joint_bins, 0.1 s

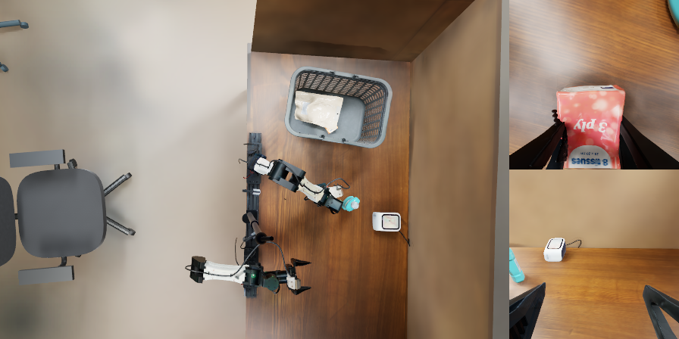R joints -5 2 0 -1 -9 1, 248 -247 185, 100 7 -6, 7 -100 -3, 104. L joints -26 108 63 -35 -11 -43, 333 119 23, 23 9 -97, 30 -95 -2, 48. Camera -56 186 2009, 3 2 -100, 100 3 3

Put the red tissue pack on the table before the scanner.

128 128 128 128 128 128 254 128 128 128 128 128 128 100
